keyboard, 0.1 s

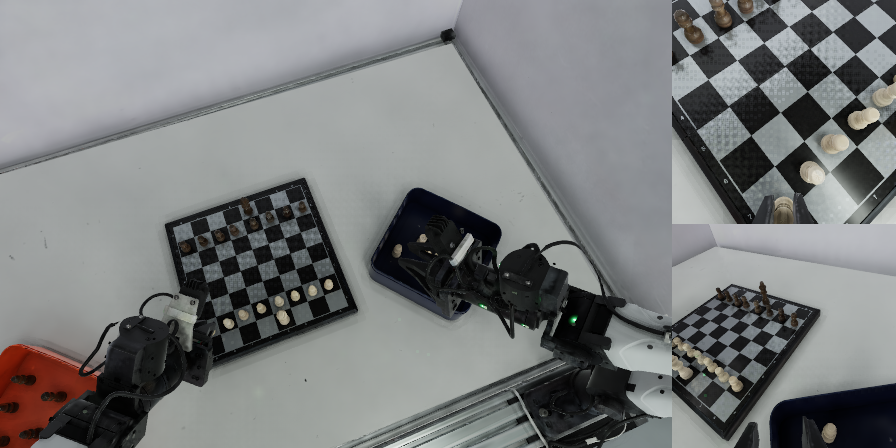R 115 625 207, -78 38 50, 58 12 81, 26. L -213 712 113, 23 77 59, 95 -4 -32, 10. Camera 771, 0 92 39, 100 0 0

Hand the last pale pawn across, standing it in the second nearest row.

L> f1 x10
